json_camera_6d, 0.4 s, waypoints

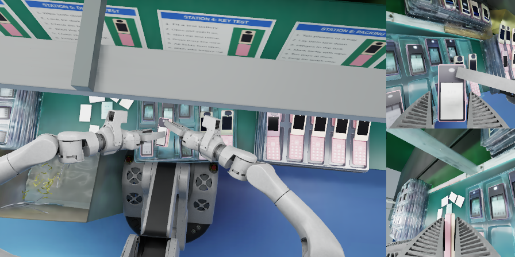R -87 -18 1145, -72 -38 58, 60 7 80, 16. L -138 17 1129, 61 -10 78, 79 13 -60, 59. Camera 1328, 0 -15 -99
{"right": {"position": [-0.087, -0.018, 1.145], "rotation": [0.345, -0.921, -0.182, 0.600, 0.067, 0.797], "gripper": 0.016}, "left": {"position": [-0.138, 0.017, 1.129], "rotation": [0.043, -0.987, -0.156, 0.788, 0.130, -0.602], "gripper": 0.059}}

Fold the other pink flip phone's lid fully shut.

{"right": {"position": [-0.087, -0.018, 1.145], "rotation": [0.346, -0.921, -0.182, 0.600, 0.068, 0.797], "gripper": 0.000}, "left": {"position": [-0.140, 0.001, 1.130], "rotation": [0.080, -0.992, -0.102, 0.793, 0.126, -0.596], "gripper": 0.000}}
